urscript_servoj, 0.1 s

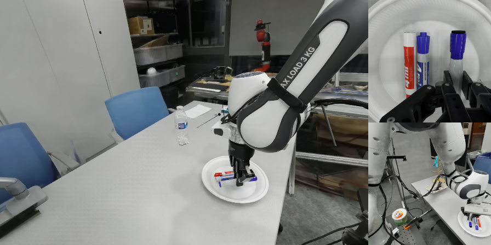R joints -7 27 -4 -129 3 156 -55, 524 -104 40, -1 -1 -100, -67 75 0, 18. Camera 422 323 469, 52 -73 -44, -83 -55 -7
servoj([-0.1199, 0.4732, -0.0679, -2.2560, 0.0604, 2.7289, -0.9615])
rq_move(202)

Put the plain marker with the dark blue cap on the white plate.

servoj([-0.1363, 0.5019, -0.0553, -2.2465, 0.0811, 2.7485, -0.9695])
rq_move(255)
